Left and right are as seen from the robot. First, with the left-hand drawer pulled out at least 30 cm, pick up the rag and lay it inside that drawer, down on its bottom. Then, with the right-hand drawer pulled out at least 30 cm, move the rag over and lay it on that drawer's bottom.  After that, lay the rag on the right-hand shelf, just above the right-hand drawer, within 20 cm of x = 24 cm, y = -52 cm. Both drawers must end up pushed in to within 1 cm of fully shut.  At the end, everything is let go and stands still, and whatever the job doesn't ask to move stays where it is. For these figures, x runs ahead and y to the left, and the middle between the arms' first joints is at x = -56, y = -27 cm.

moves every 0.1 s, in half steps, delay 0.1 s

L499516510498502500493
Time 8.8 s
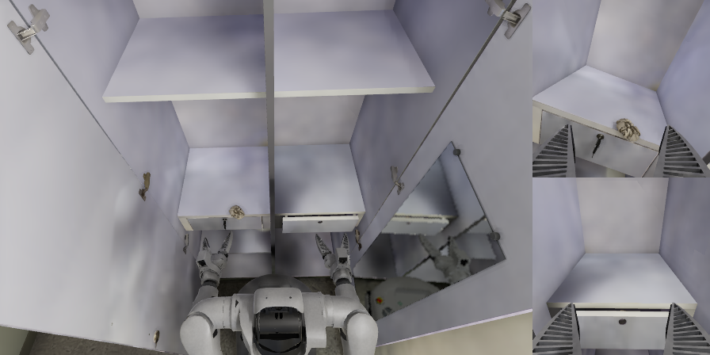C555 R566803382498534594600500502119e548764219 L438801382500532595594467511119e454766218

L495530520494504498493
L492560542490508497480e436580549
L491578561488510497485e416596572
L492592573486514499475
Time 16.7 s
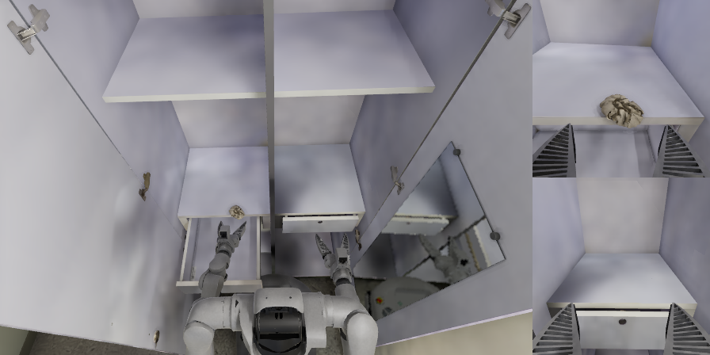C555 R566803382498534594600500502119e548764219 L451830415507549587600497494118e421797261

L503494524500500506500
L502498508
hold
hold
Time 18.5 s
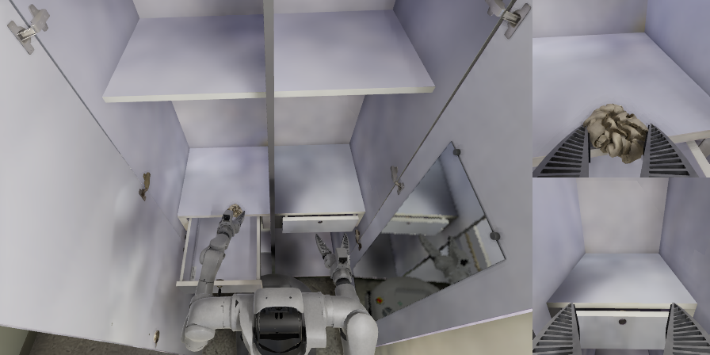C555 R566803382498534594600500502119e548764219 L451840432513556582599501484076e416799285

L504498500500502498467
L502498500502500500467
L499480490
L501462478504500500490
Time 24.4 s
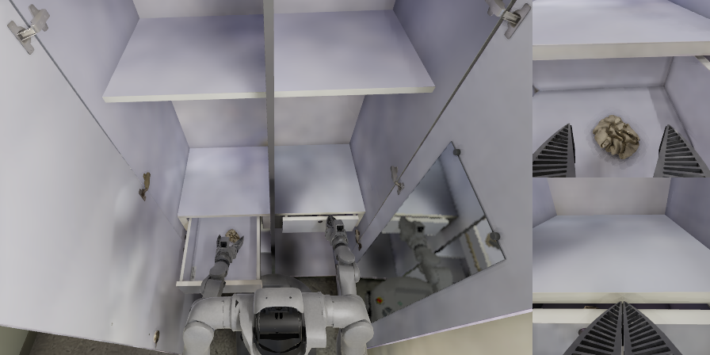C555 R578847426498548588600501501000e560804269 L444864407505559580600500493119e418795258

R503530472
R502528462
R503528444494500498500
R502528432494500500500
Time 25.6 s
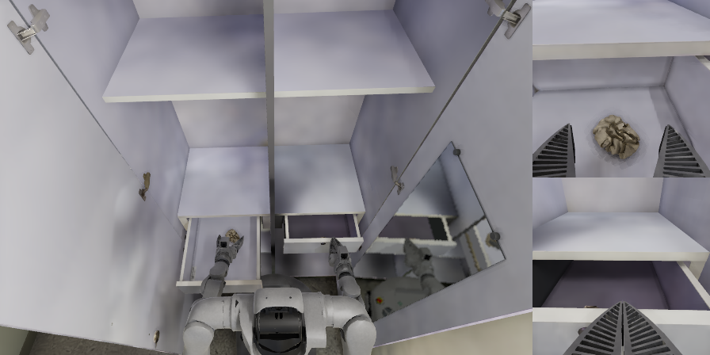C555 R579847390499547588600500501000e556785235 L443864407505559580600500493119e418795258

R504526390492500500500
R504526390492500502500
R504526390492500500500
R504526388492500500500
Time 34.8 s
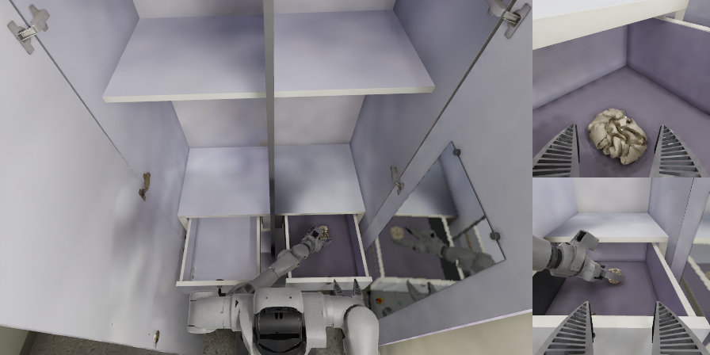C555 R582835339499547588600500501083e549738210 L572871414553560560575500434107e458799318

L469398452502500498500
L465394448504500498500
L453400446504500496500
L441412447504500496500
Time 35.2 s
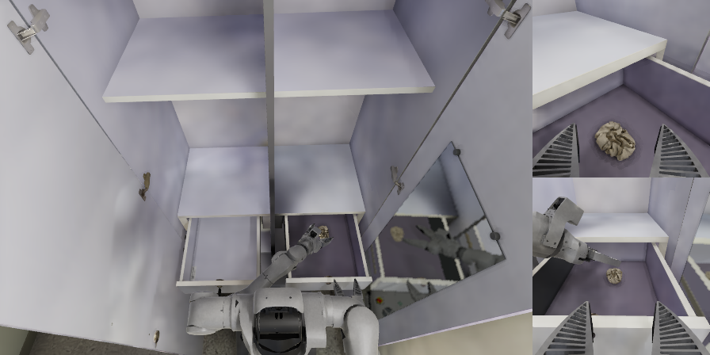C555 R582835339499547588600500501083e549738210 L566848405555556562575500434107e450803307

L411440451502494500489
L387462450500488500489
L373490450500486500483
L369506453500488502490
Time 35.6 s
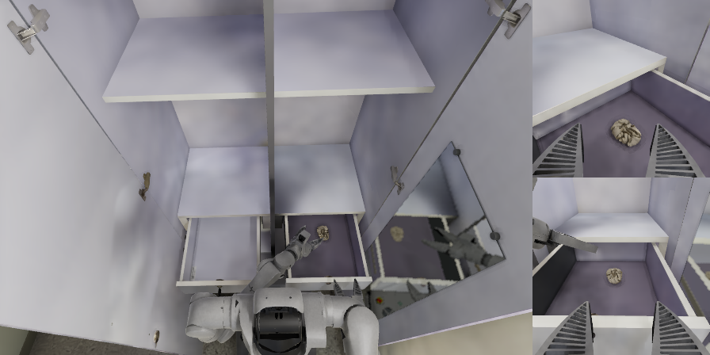C555 R582835339499547588600500501083e549738210 L546837397552554567579500439089e437805293

L369510453500488502484
L371506453500488500490
R499502520 L377510442498488498484
R496502538 L381510438498488498490
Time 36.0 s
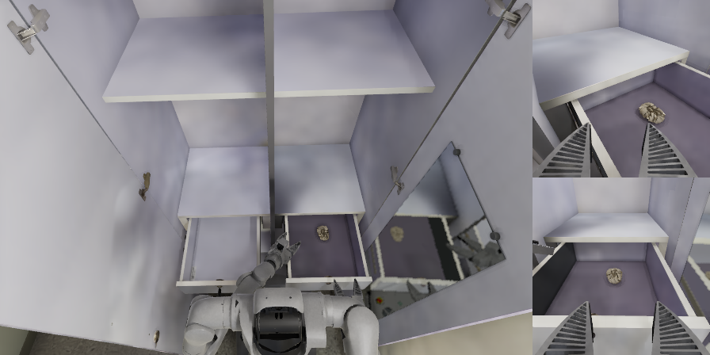C555 R582835340499547588600500501083e549741210 L519837390545552573585501447066e421799273

R492506579498500500512 L386512428498488500483
R488508607496500500512 L390512422498488500489
R483504629496498502516 L395512411502486498485
R481504637498498502511 L399512407506484496491
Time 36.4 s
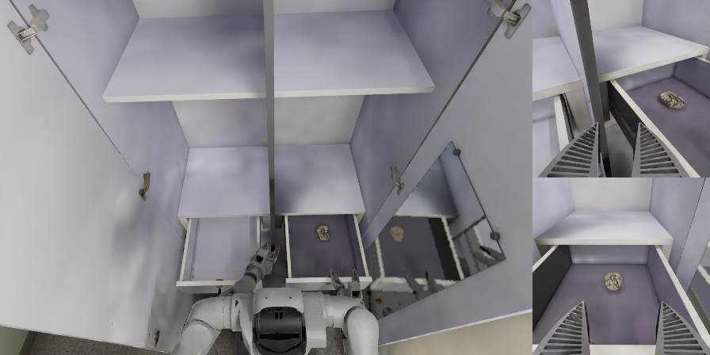C555 R581836355499549587600500501096e553751213 L498837380538551577589501455046e409786254

R483506641498500500516 L401518399506482498486e474370383
R481512641498500500511 L402520393506480498491e491376398
R479528637498498500511 L408520387506478496487
R481546631496498500506 L412518386506478498492
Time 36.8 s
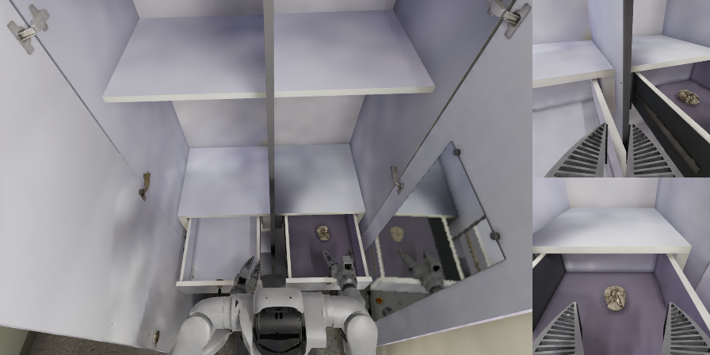C555 R577841384499552585600500501116e560779230 L476838360527543586595501470024e403761232

R484568617492500500500 L412516386508480498487
R486578607490500501500 L412514390508480498491
R486578587490500501500 L419518400508480498486
R490570575492500498500 L425520410510480497491
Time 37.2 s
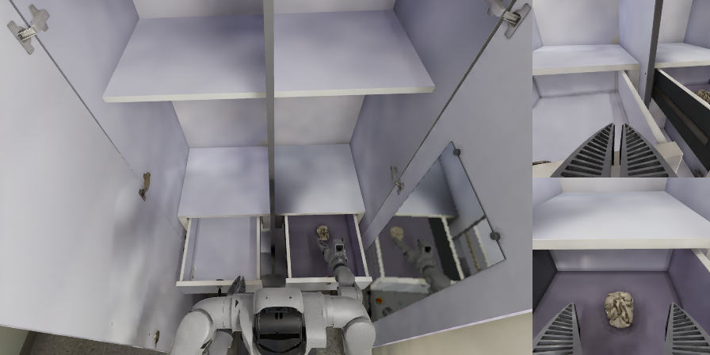C555 R574855401499557582600501501118e562795248 L460840342516537592599500483005e405750224

R493550550 L449540441514484499500
R496532534 L468558470516488499500
R497514518 L482566503518492499500
R499502510 L491570518520494501500
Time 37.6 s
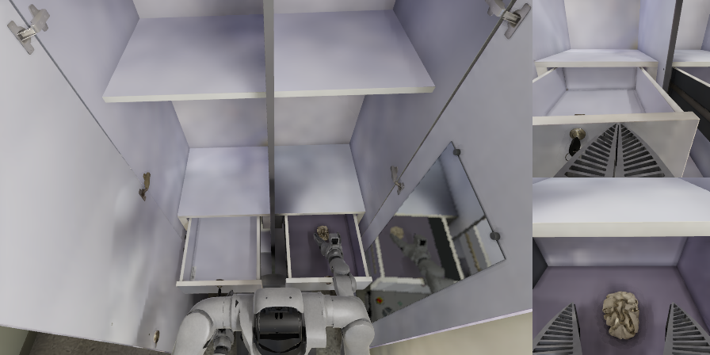C555 R573865410499560580600501501118e562800259 L450851331506527596600499494000e412759224

R498498504 L497552522516496501500
L499536524512498499500
L503516514506502500500
L502504508
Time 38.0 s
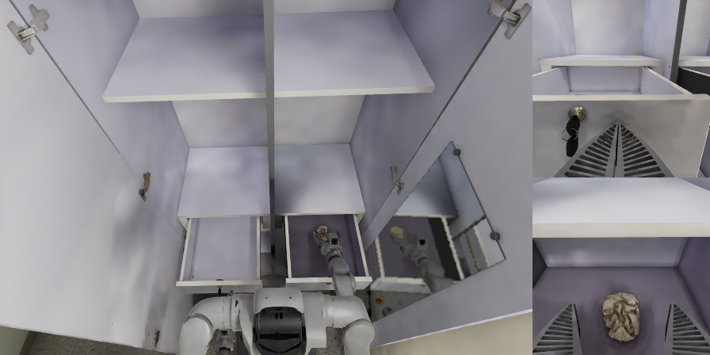C555 R573865411499560580600500501118e562801260 L449859334504519598600500496000e418773230

L504498502
L504498500e508500496
L504500500e508500496
hold
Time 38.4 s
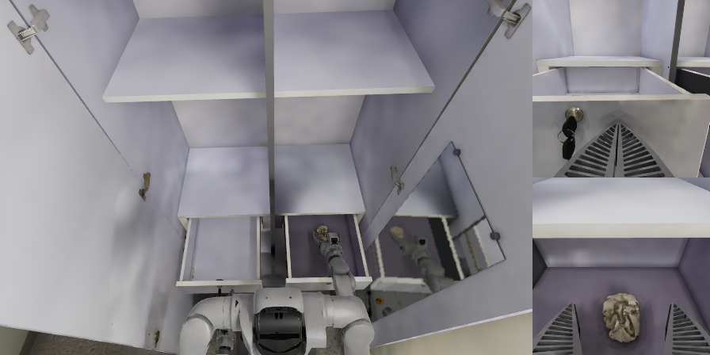C555 R573865411499560580600500501118e562801260 L450859335504519598600500495000e418774230

hold
hold
hold
R498512506
R499526512
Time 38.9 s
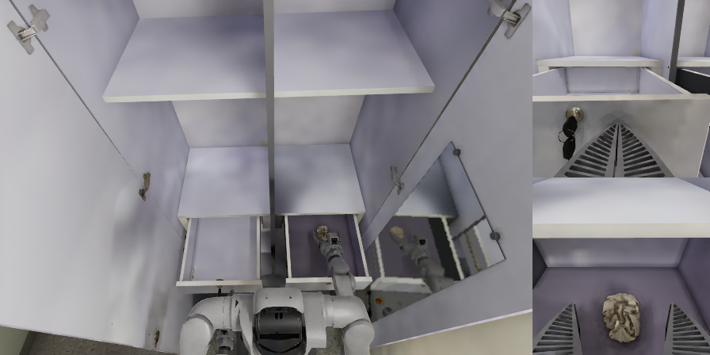C555 R573866411499560580600500501118e562801261 L450859334505519598600500495000e419774230

R499540520
R499550526
R499552528
R497550528
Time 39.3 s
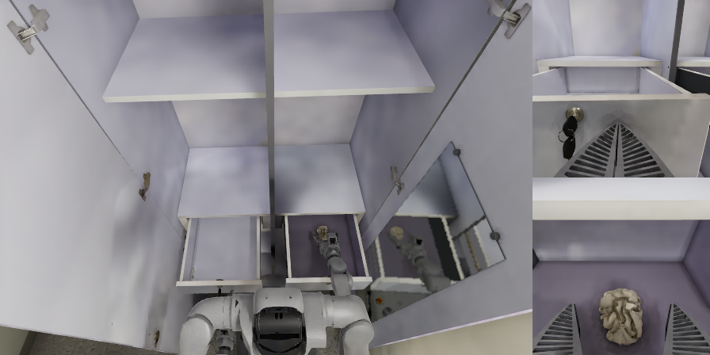C555 R573875415500560580600500500118e561803265 L450859334505519598600500495000e419774230

R497538524
R497526518
R494510508498498502460
R494502502498498502460
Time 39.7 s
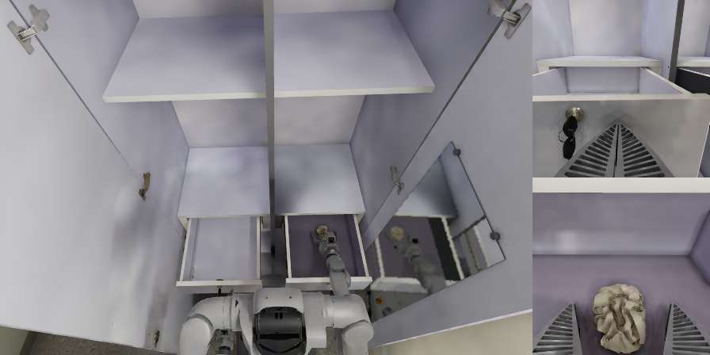C555 R573881419499560580600500501099e561804270 L450859334505519598600500495000e419774230

R498500500500500500460
R498502498500500500468
R498502498500500502476
R498502498500500502484
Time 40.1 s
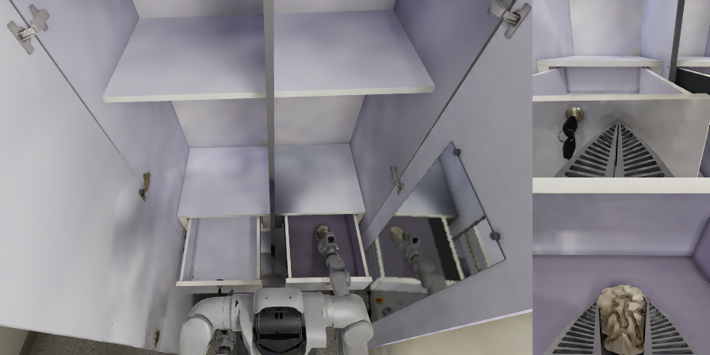C555 R573881419499560580600500501059e561804270 L450859334505519598600500495000e419774230

R500502498500500500484
R500500500500500500484
R500490494
R501478490
R501466482
R501458478
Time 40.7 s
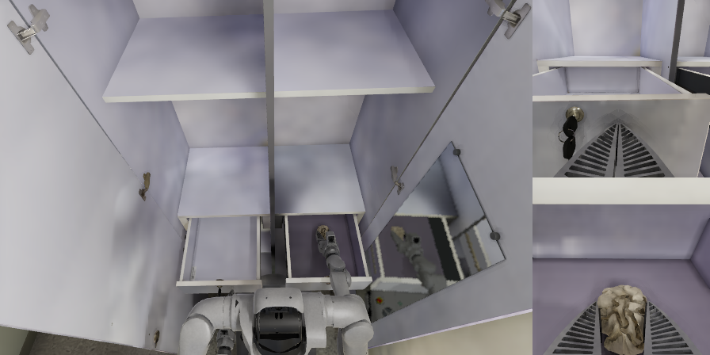C555 R572876418499559580600500502059e561803268 L450859334505519598600500495000e419774230

R503466482
R503478486
R501492490
R502500494
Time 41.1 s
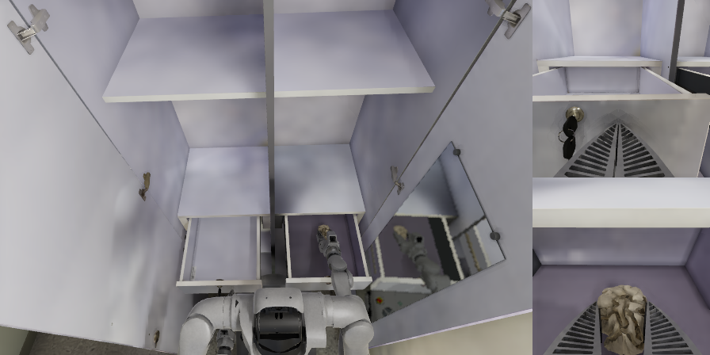C555 R572871416499559580600500502059e561803265 L450859334505519598600500495000e419774230

R504504496
R502504498
R502502498
hold
hold
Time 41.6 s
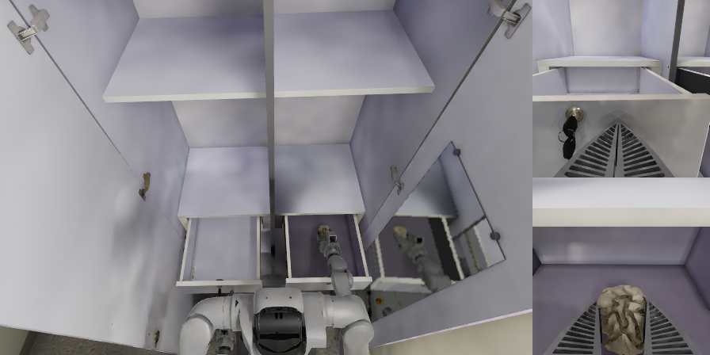C555 R573871415499560580600500501059e561802265 L450859334505519598600500495000e419774230

hold
R502482496
R502462492502500500490
R499426486506500500490
R499400478508500502490
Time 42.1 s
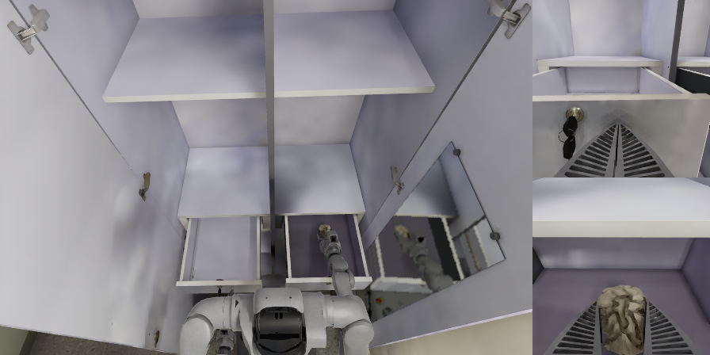C555 R573865414499559581600500501059e562802263 L450859334505519598600500495000e419774230

R499384476508500502490
R497378474508500500490
R492394498508500500490
R491414520508500502490
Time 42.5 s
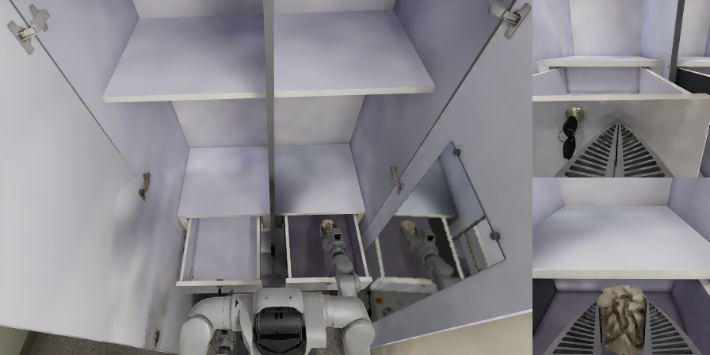C555 R572840411499554584600500501058e562801260 L450859334505519598600500495000e419774230

R485440565
R481458599502500500490
R474474625
R475480637
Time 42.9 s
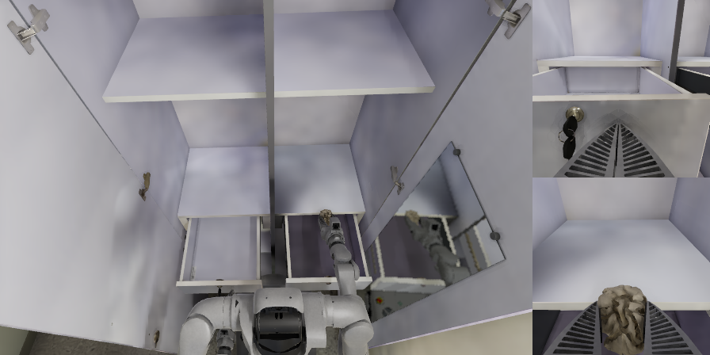C555 R570833423498553585600501501058e561804272 L450859334505519598600500495000e419774230

R477486639500500500490
R479486639
R483492637498500498490
R485500631496500498490
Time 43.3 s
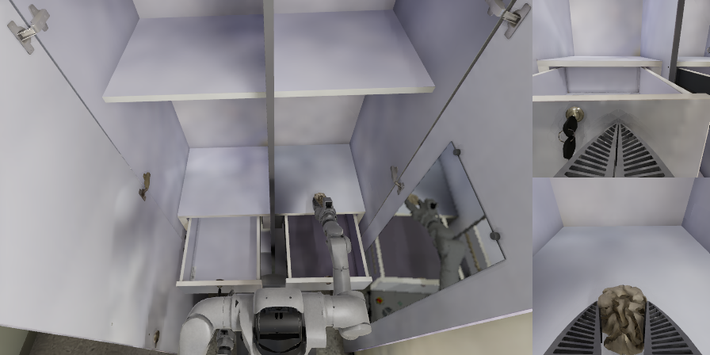C555 R565833449498554584600501502058e559805299 L450859334505519598600500495000e419774230

R491506605494502498490
R496510582494502500490
R499514552
R498514532
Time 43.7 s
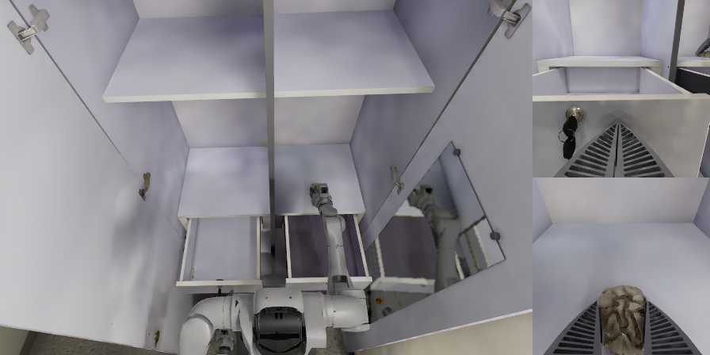C555 R564837467499559581600501500058e557801318 L450859334505519598600500495000e419774230

R495508514500498500540
R496498508500498498540
R496494506500498498540
R498498502500500500518
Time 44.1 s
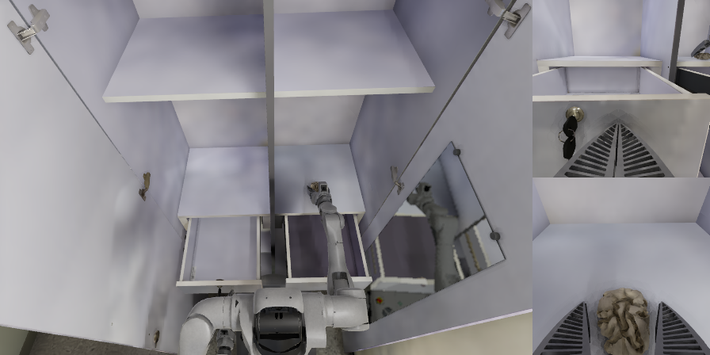C555 R564839469499559581600501501102e557800321 L450859334505519598600500495000e419774230

R498498502500500500508
hold
hold
hold
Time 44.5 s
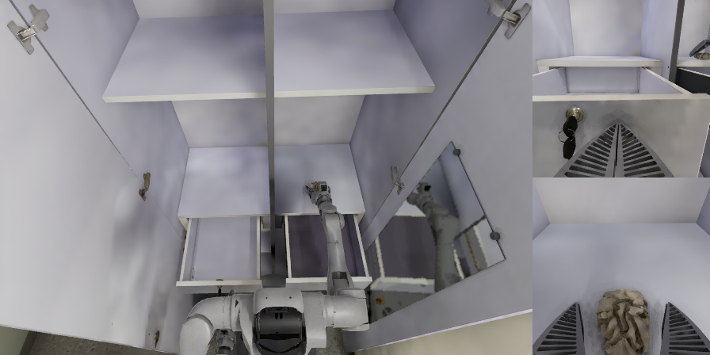C555 R564839470499559581600501501109e557800320 L450859334505519598600500495000e419774230

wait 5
R499492482502500500500 L500500508
R500484464504500500500 L501500516
R504476424506500500500 L501500522
R509468395508500500500 L499500526
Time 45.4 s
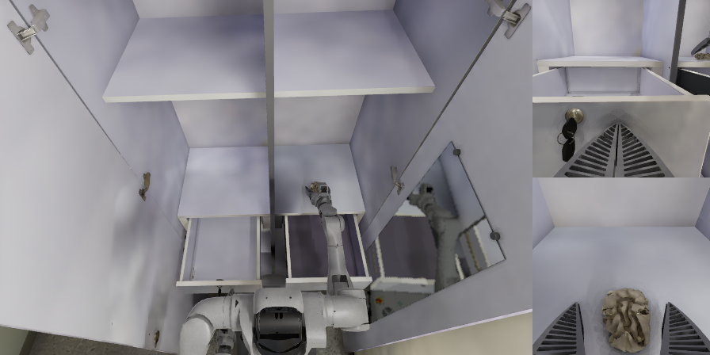C555 R563834463498556583600500502109e557802312 L450859336504519598600500496000e418774230

R509484371506500500488 L500502532
R511498361506500500488 L502502536
R515514357504500500479 L501502552
R513518357506500502485 L501502562
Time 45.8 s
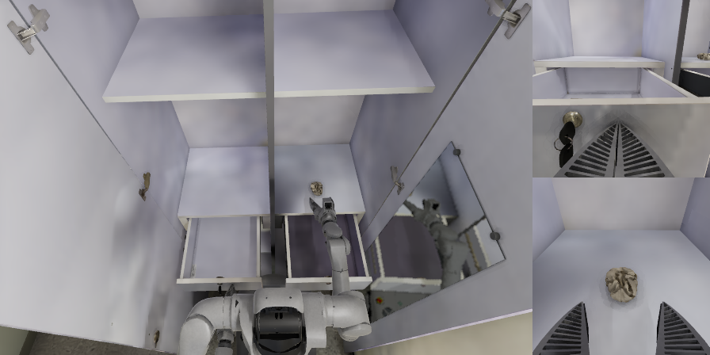C555 R565830441499552585600500501092e558805291 L450859342504519598600500496000e418775232

R513520357506500502479 L500500580
R513520355504500502486 L501500592
R513520357504500500478 L501500600
R513520357506500500486 L499498602
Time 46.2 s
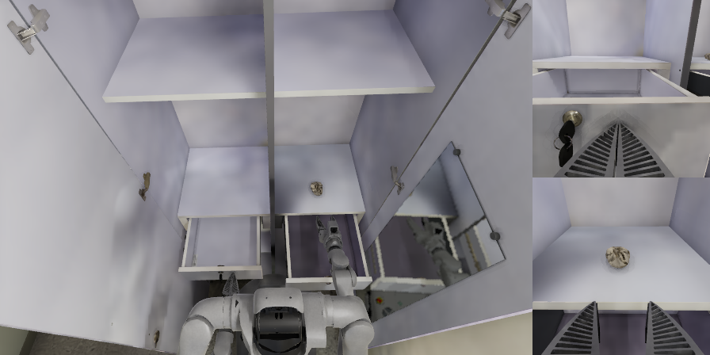C555 R568832411499547588600500501056e559796254 L450859359504519598600500496000e416779237

R517520355506500500479 L499498604e506532534
R518518353504500500486 L499498604e510536536
R519518355504500500486 L499498604
R519520355504502500493 L499498604
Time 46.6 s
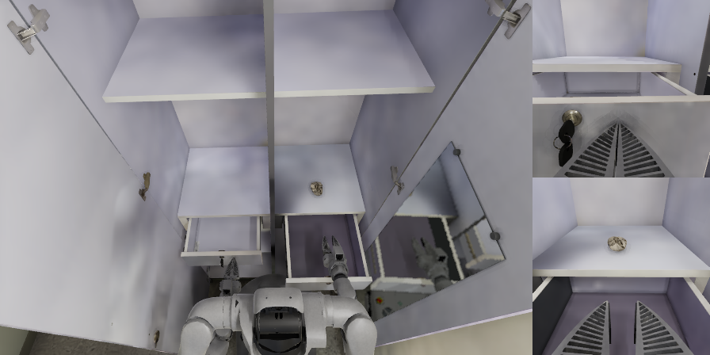C555 R570834388498543590600500502032e558779229 L449859376505519598600500495000e417785243

R521520355504502500487 L499496606
R521518355506500500492 L499496606
R521518357506500500489 L499496606
R521516359506502500492 L499496606
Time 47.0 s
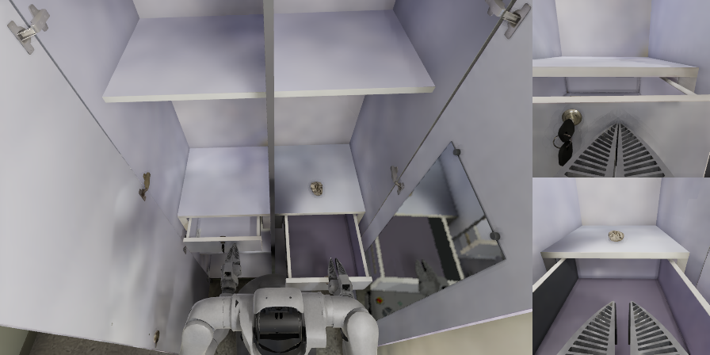C555 R574838357498538593600500502013e554756214 L449860399505519598600500495000e417792254

R521518371506502500487 L499496600
R520520385506502500492 L499496592
R516538425512502499500 L500496580e517524551
R512556461516502499500 L502496572e518522547
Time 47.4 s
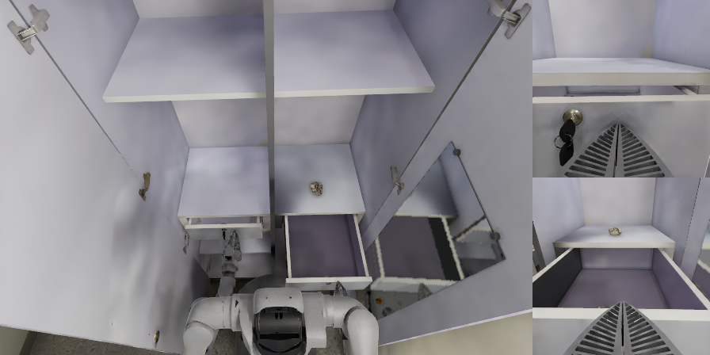C555 R576845334498533594600500502000e551753214 L449859416505519598600500495000e419797265

R508564502520502501500 L501496558
R503566520522502501500 L502496548
R503548526518500501500 L502496534
R503530526514500501500 L501498526
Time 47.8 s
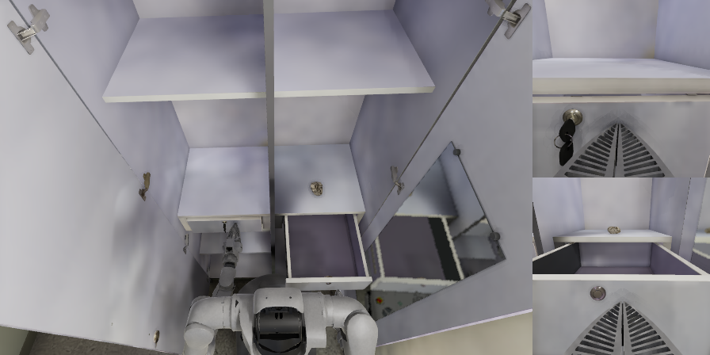C555 R577858334498522597600501502000e551769222 L449859425504519598600500496000e420800271

R505510516508500500500 L503498514
R505498510 L502498508
R504492504 L502500504
R504494502 L502500504
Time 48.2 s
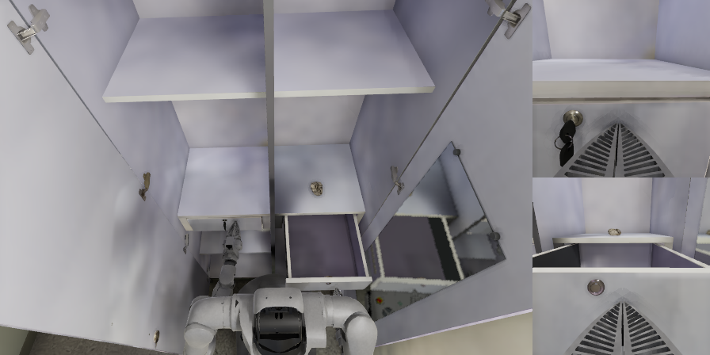C555 R577860336498520598600501502000e552776226 L449859426504519598600500495000e421800273

R504494502 L502500504
R504496502 L502500504
R504496502
hold
hold
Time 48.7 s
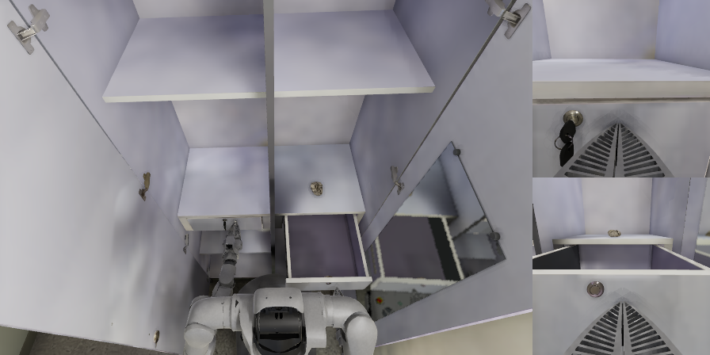C555 R577860336498519598600501502000e552776226 L449859427504519598600500495000e421800273

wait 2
R502500506 L503496480498498500514
R501502514 L502490462496496500509
R499504520 L500484432490494501521
R497504524 L500476414488492501514
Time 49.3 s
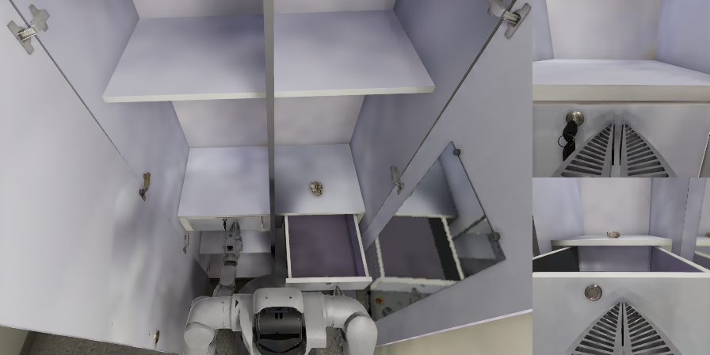C555 R577859339498519598600501501000e552776226 L450856421502521598600499498015e420798267

R499502528 L496474420486494503534
R498502534 L494476432486498503527
R499502550 L493468442486498503540
R499502562 L495466446486498501531
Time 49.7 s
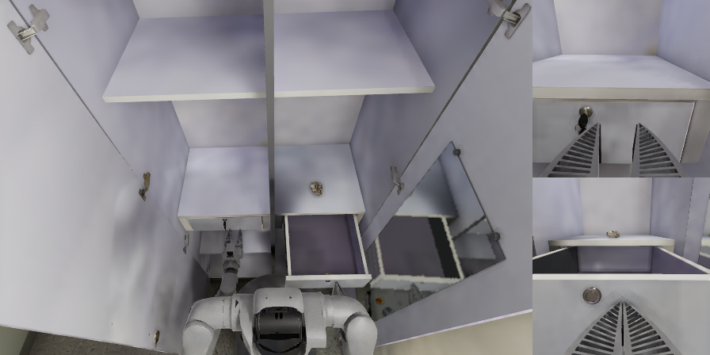C555 R577859345498519598600501502000e552777228 L450849408499530596600500501059e418792253

R498502578 L497460448486500501540
R499502588 L495460448486500501533
R497502598 L496468458488500501534
R497502602 L496476466490500501520e502478468
